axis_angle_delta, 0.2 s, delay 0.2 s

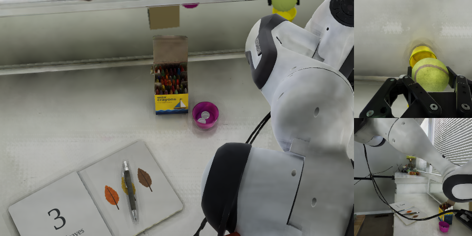R 701 -324 67, 30 0 -95, 0 100 0, 63. Camera 8 50 1149, 49 -7 -87, -14 -99 0

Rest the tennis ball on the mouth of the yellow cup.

position: 0.5 -0.8 -2.4; rotation: 0.38 -0.46 0.80 0.5; gripper: 2.9
